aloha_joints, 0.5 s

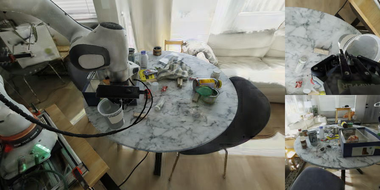R joints -5 -8 -27 -151 -3 141 -71, 342 -210 136, -6 5 -100, -65 75 8, 4. Camera 125 -572 576, 52 52 -68, 67 -74 -6
[-0.095, -0.135, -0.473, -2.640, -0.053, 2.457, -1.243, 0.04]

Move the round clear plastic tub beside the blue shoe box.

[-0.095, -0.103, -0.478, -2.643, -0.026, 2.504, -1.269, 0.00]
